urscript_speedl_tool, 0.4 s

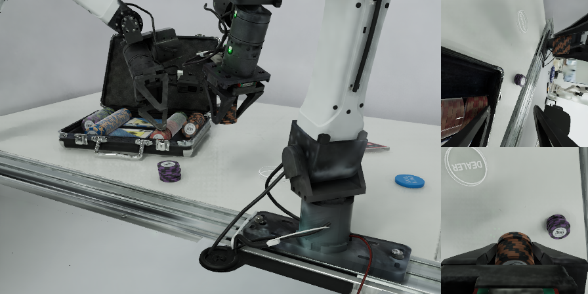R 12 198 763, -21 94 26, -78 1 -63, 39. L -120 232 877, 37 62 -70, 9 -77 -63, 66. Camera 318, 0 32 95, 100 -1 0

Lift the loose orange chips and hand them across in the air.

speedl(in_tool([0.002, -0.001, 0.003, 0.00, 0.00, 0.00]), a=5) # right
rq_move(177) # right
speedl(in_tool([0.036, 0.021, 0.075, -0.46, 0.24, -0.34]), a=5) # left
rq_move(79) # left
